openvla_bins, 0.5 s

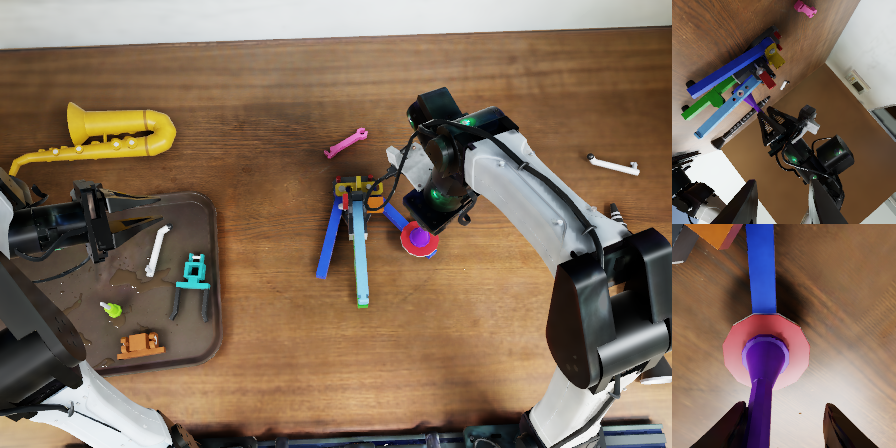R 149 -10 854, -1 35 94, 76 -60 23, 36. L -255 -20 768, 86 -20 48, -5 -95 -31, 25. Camera 890, 0 -36 -93

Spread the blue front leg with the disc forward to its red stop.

143 101 139 128 104 64 98 128 128 128 128 128 128 69
